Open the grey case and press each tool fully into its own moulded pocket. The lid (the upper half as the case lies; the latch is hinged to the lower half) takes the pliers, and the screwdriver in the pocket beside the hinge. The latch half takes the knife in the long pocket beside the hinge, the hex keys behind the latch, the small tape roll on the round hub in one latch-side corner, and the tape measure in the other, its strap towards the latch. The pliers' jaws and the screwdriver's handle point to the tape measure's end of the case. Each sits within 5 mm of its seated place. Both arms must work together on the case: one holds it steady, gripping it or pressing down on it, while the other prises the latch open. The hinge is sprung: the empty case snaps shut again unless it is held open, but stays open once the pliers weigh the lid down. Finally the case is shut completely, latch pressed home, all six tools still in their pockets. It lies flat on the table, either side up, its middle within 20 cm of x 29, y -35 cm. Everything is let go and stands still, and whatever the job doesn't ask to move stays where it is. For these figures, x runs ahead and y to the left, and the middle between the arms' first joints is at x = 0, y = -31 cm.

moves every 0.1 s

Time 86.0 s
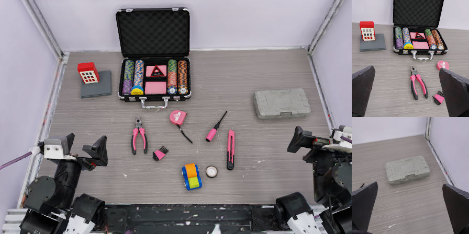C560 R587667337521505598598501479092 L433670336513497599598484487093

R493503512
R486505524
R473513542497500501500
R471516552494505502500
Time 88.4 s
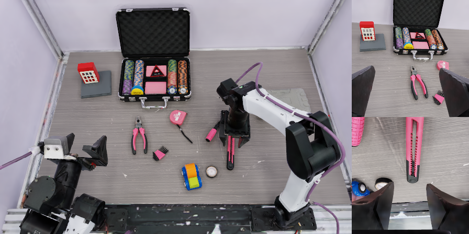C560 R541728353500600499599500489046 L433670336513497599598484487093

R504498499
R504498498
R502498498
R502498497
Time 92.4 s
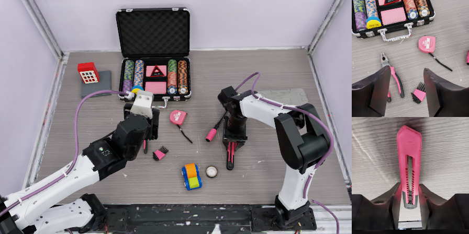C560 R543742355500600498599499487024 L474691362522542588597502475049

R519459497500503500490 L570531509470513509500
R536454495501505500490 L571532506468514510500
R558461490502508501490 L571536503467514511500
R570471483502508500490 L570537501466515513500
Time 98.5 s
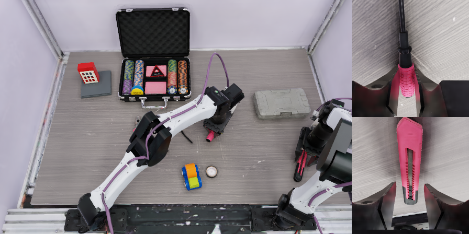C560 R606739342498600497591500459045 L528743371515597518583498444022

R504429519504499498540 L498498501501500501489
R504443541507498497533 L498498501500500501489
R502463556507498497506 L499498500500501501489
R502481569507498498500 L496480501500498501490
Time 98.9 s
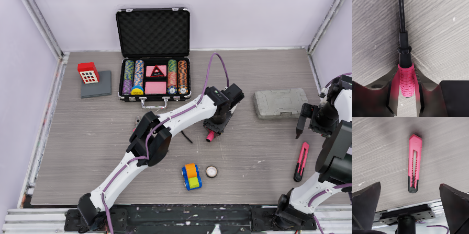C560 R608723357503600507593500462083 L528743371515597518583498444022

R504492576507499498500 L494462501501496501490
R507493579509500497500 L481460504501484500490
R508488583512500496500 L468467507501473500490
R509485586513499495500 L456487507500465501490
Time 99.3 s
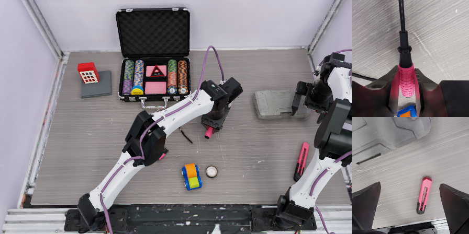C560 R610724382505599514594501465083 L523734371512597520590498456022

R509486586513499495500 L454502510500462501490
R509487584512499495500 L471509509501472500490
R508489581511499495500 L490508508502483499490
R507496568510499496500 L503502507503492497490
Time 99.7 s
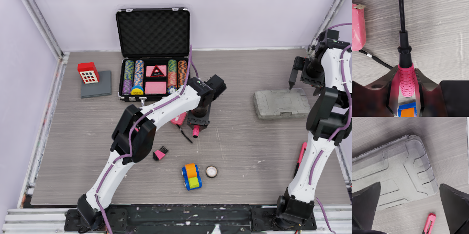C560 R613723411508596528595502468083 L512735373504598521598500482022

R505503554508500496500 L508499504503497497490
R503503527503501497500 L506499503503498498490
R502497512 L504499502
R502491502 L503499501
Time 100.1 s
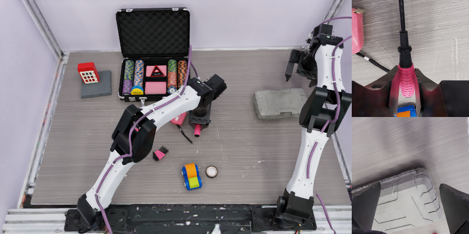C560 R614727421508595531595502469083 L513735375505597523599499484022

R502487501502501498500 L503498500
R502486503503501498500 L502498499
R502486503503501498500 L502498499
R502486504503501498500 L501498499
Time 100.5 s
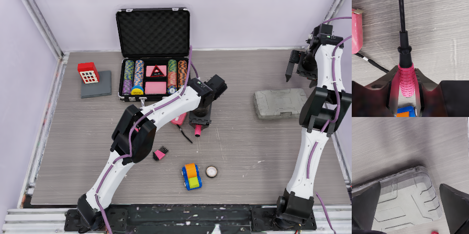C560 R614726420509595530595501469083 L513735375505597524599499484022

R502488504503501498500
R501491503
R500496500
R499497500
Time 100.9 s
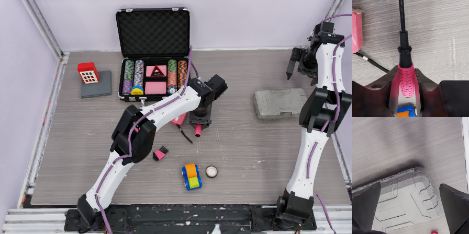C560 R614724421510594532595500468083 L513735375505597524599498484022

R499497500
R500497500
R500498500
R500498500
R500498500
R500498500
R500498500
R500498500
R500498500
hold
R500498500
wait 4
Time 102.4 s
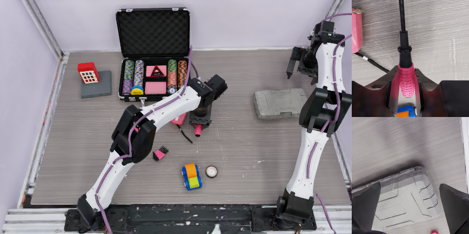C560 R614723421511594533595500468083 L513735375505597524599499484022

R500502499
hold
R500511500 L500512499499502500490
R501519502 L500524499499503500490
R502529503 L501525500
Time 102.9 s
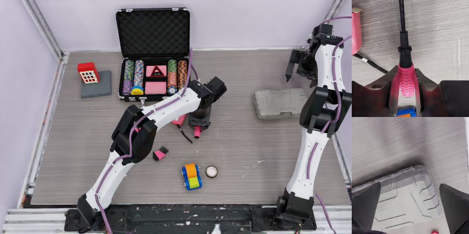C560 R614727419510595530595500468083 L512738374504597523599500484022

R503535507 L503520502
R503532508504501499500 L506511505
R503526509505501499500 L505509504
R500513506505501499500 L503508502
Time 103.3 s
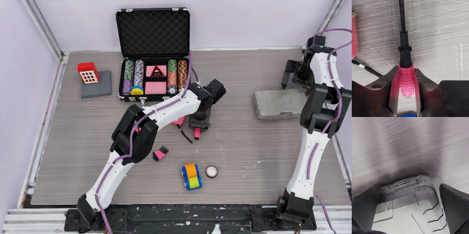C560 R613739418509596528595500468083 L513740374505597524598499483022

R497502503506500498500 L502508501
R492497498505500499500 L502508500
R489496493503500499500 L501508500
R481498486 L501508499499501501522
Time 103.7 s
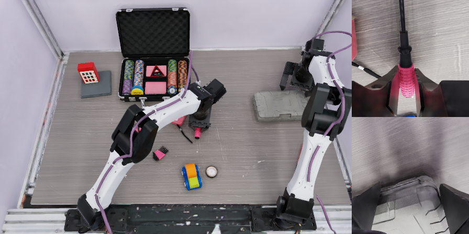C560 R611739416510594531595500468083 L513740375506597525598498482023

R475501479 L500508499498500501522
R470502472 L500486499498500501518
R468502472 L500463498
R469502474 L503445493501504499500
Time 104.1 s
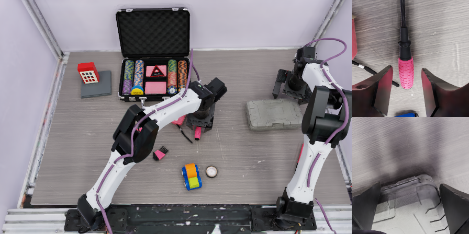C560 R602738405510595531595500469084 L514737375506597524598498481043

R471503475503501499500 L505436486503508497500
R471503474 L505451471505515497500
R471504474 L511457462507520495500
R471504474501501500500 L516465459510524492500
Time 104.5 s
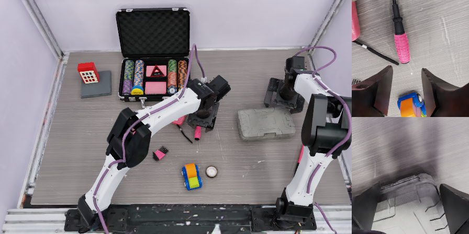C560 R592737395510594532595500470084 L515727368510596526595498469043

R471505473 L522471464512525490500
R471505471 L525475470513525488500
R470506470 L526476473513524487500
R470507469 L527476473513524486500
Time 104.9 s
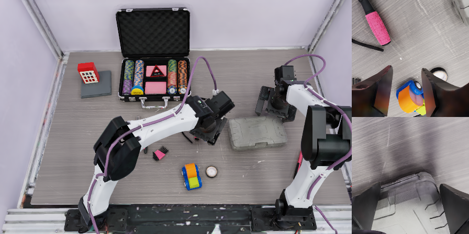C560 R582737385510594533596500471084 L519725356522593529584496446043

R471507469 L528474472513525486500
R474508471 L529473472513525485500
R477507474499502500500 L530473471513525485500
R482507478 L530474471513525485500
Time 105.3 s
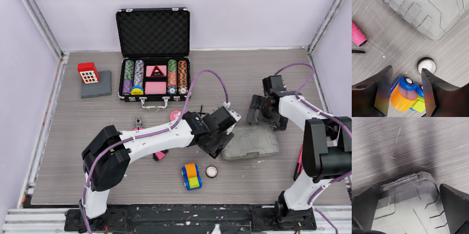C560 R573736376510593534596501471084 L524723346537588529568495427043

R485508481 L530474471512525485500
R492508488498502499500 L533475474511526486500
R497508493498502499500 L536476476511526486500
R504499501497502499500 L540478480509526487500
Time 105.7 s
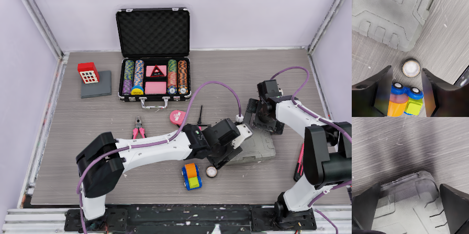C560 R570736373510593535596501471084 L531721337551582525548497413043

R508489505497502499500 L541481482508526488500
R507473504497500499500 L543484489505525490500
R505457503496498499500 L546488495504523492500
R502460496493491500460 L549491499502522493500
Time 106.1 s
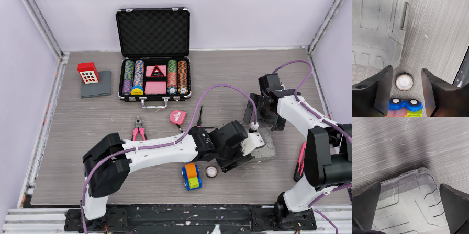C560 R570728375510593536596501472078 L541720335560579516528499404043

R500470487489484500460 L547493499501521494500
R497487478483477500467 L542496498500519495500
R496497472479473500494 L537499497500517496500
R494498474479470500500 L527505496500512498500
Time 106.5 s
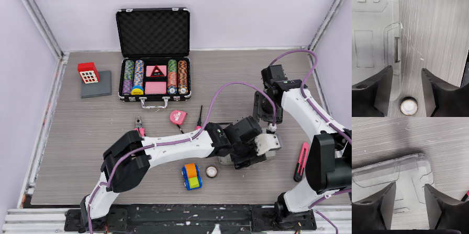C560 R569720371504596529599499490040 L553721336564576507512499401043

R492499475479468501500 L520509496499508498500
R493503481482475500500 L512504495499505498500
R496507487486484500500 L510497495499504497500
R497508492489490500500 L511489496500503496500
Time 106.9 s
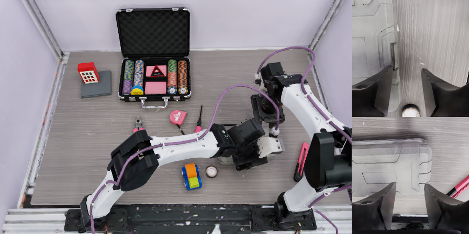C560 R568718366499598519600499509040 L555726335562578504508499400043

R498508496492494501500 L511488497500502496500
R498508499493496501500 L511488497500502496500
R498508500494497501500 L510488497500502496500
R498507501495498500500 L508491496499502497500
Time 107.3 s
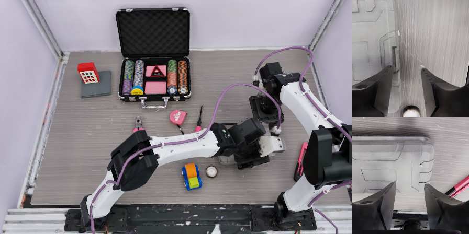C560 R568719366498599515599500513040 L556724336564576504507499400043

R499504500497499500500 L505495496
L503498497
hold
L499502499
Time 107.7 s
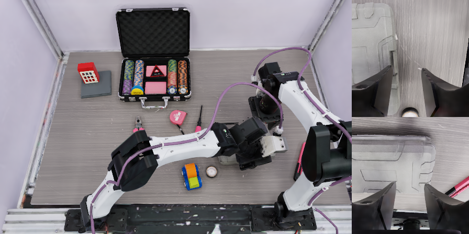C560 R567720366498599513599500514040 L558723335566575502506498400043

L499502500
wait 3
R500514503500498500500
R500528507500496500500
R500536506499496500500 L501507501499498500500
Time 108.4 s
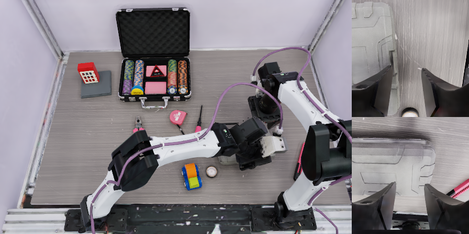C560 R567722367498599513599500515040 L558723335565576502506498400043

R500541501497496500500 L504514502498496499500
R501535496496497500500 L505519502498495499500
R501528495497498500500 L505520502498495499500
R501520496 L503519502499495499500
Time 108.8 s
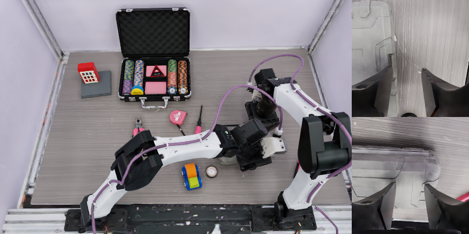C560 R567730367498599510598500518040 L559727335565576502507496400043

R501515496 L501518502499496499500
R501512496 L500514502500497499500
R501511496 L500510502500497499500
R501511496 L497512501499497501500
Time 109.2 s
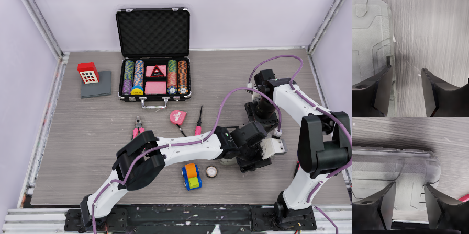C560 R567731367498600510598500518040 L559729335566575502508496400043

R501511496 L494515500499497502500
R501511496 L491520499498497504500
R501511496 L488523498498497505500
R501511496 L486526497497497507500
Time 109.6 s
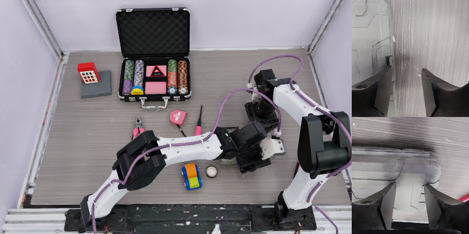C560 R567731367498600510598500518040 L559730335565576502508496400043

R501511496 L484530496497497508500
R501511496 L483530496497497508500
R501511496 L483530496497497508500
R501511496 L483530496496497508500
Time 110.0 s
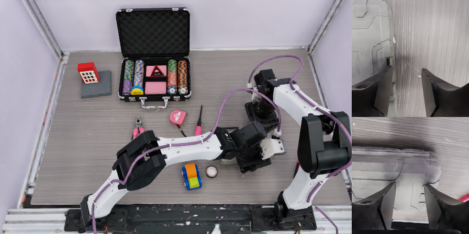C560 R567731367498600510598500518040 L559730335566575502508496400043

R501511496 L482530495496497509500
R500511496 L483530492496497509500
R500511496 L483530490496497509500
R501511496 L483529487496497509500
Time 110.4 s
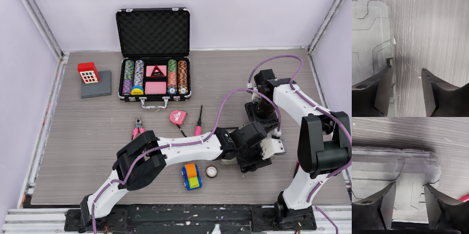C560 R567731367498600510598500518040 L560730335567574503509496400043

R501511496 L482529484496497510500
R501511496 L482529481496498510500
R501511496 L482529479496498510500
R501511496 L481528475495499510500
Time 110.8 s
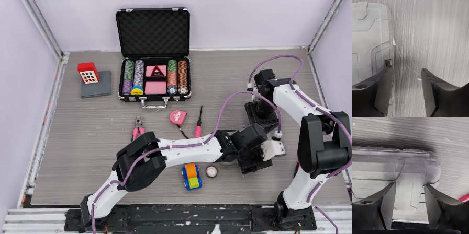C560 R567731367498600510598500518040 L561730333567574505510497401042

R501511496 L481527472494499511500
R500511496 L481524472495498511500
R501511496 L487512481497497507500
R501511496 L494499491500496502500
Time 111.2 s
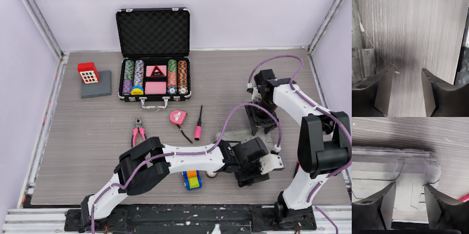C560 R567731367498600510598500518040 L557738324560580499509492401042

R501511496 L498495498501497500500
R500511496 L498493502501497500500
R501511496 L498492505501497499500
R501511496 L495479505502497499460
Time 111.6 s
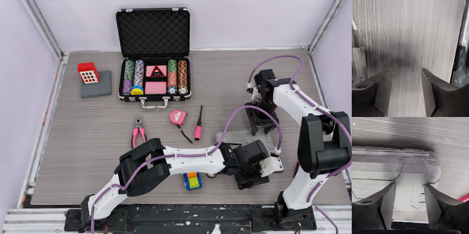C560 R567731367498600510598500518040 L556738322559581499509492401035

R501511496 L493465505502497499460
R500495498500500500540 L479458514503497495473
R500478500501500500540 L469451522504498489500
R503469493507499501540 L453453536506498482500
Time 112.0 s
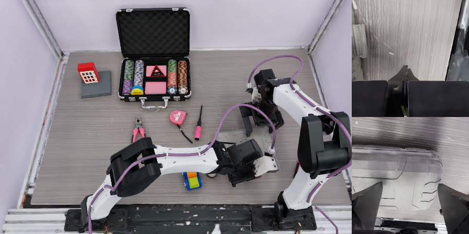C560 R567730367497600509598501518080 L547734323557582499511492401000

R504460486514499502514 L448459548507498476500
R508470464526497505509 L447467554508500472500
R510485445533496506500 L451470553510502470500
R511501437538495508500 L455469550511505468500
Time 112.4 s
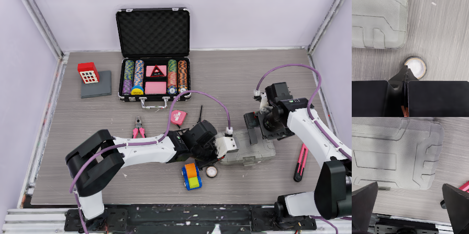C560 R569723352492595531598501522091 L523732337569573505517491402000

R511505447542495509500 L457466548513506467500
R506501477532497507500 L478465534512507473500
R502498498520497504500 L497467519511508480500
R498497511508497502500 L514470506510509486500
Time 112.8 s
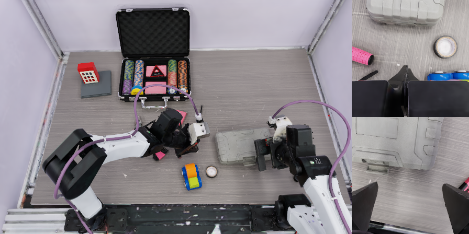C560 R571722340485580558597500525091 L512729348580559509517493402000

R499503509 L513476500508508489500
R500501507 L510479501507505492500
R501500507 L508481501506504493500
R501501505 L505485501505503495500
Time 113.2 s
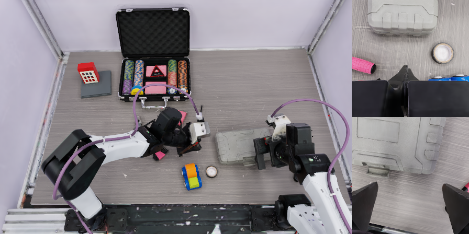C560 R571723342484579558596500526091 L515725348584554508512496401000

R501501503 L504489500504502496500
L501496500
hold
L499503499
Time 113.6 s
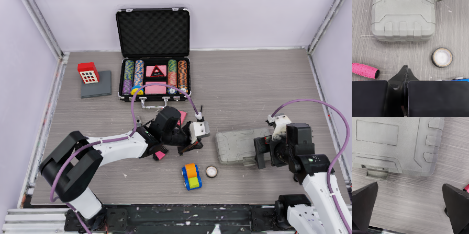C560 R571723343484579559597500526091 L515723348586551508510499401000

L499503499
L499502500
L499502500
L499502500
L499502500
L499502500
L499502500
L499502500
L499502500
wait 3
R500510503499499499500 L501502498499500500538
R499519506 L503503496499500499538
R498524510499498499500 L507504492500500497531
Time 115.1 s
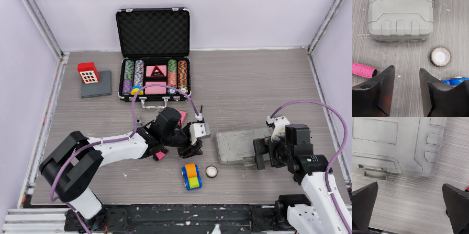C560 R571727342484580557596501526091 L516724347586551507510498400038

R498522514 L510504491500500495500
R498513518504498500500 L513503491501500493500
R498507519506498500500 L515501493501499492500
R498501516506498500500 L516501494501498492500
